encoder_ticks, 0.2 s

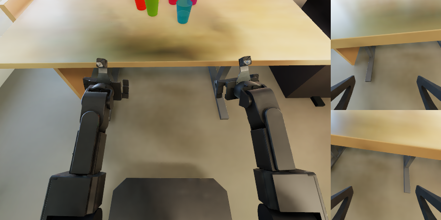R joints -6 9 1 -100 -8 7 47, 601 -217 -18, 85 10 -52, 16 -98 7, 99. L joints 5 -5 -2 101 -3 3 -45, 595 235 -20, 87 9 -49, 4 -99 -12, 99. Torso joints 140. Base. Camera 218 26 414, 51 0 -86, 1 -100 0
1974,2153,2063,909,1960,2130,2585,99,2102,1991,2028,3196,2016,2079,1531,99,140,0,0,2048

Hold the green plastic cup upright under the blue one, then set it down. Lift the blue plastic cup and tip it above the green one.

1945,2158,2075,857,1906,2165,2633,99,2120,2027,2005,3238,1989,2094,1482,99,140,0,0,2048
